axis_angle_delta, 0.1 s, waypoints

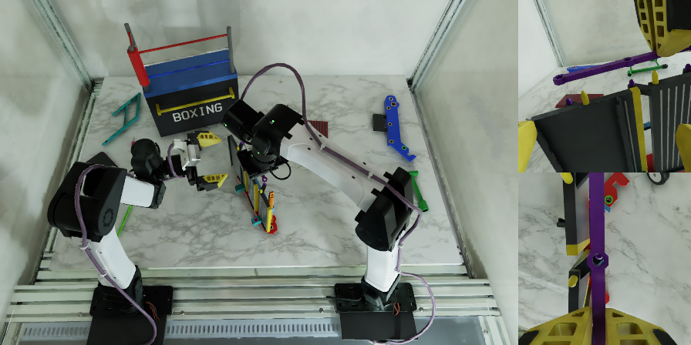R 274 -15 200, 26 8 -96, 41 -91 3, 7. L 319 85 173, 18 -98 1, -96 -18 -21, 92. Camera -170 -5 946, 50 -1 -87, -1 -100 1

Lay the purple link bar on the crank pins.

right position: 0.0 0.0 -1.2; rotation: -0.01 0.97 0.22 0.9; gripper: 0.0
left position: 0.0 0.0 -0.1; rotation: -0.14 -0.85 0.50 0.5; gripper: 9.3
